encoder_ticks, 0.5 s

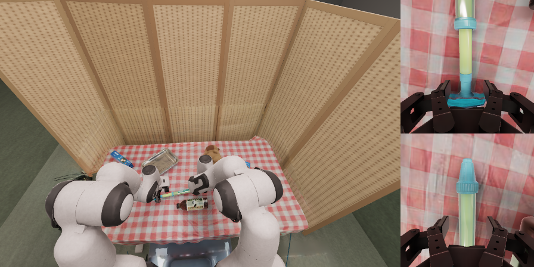R joints 8 19 8 -138 -7 156 55, 471 -101 30, -1 0 -100, -98 -21 1, 56. L joints -1 10 -7 -154 3 164 22, 405 189 29, 0 0 -100, -98 -21 0, 50. Camera -48 -47 1097, 69 -3 -72, -1 -100 3
2144,2264,2144,481,1972,3826,2676,56,2036,2158,1973,294,2087,3915,2297,50

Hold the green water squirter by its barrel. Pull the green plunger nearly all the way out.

2143,2269,2143,486,1972,3825,2675,56,2033,2167,1974,299,2087,3916,2295,50
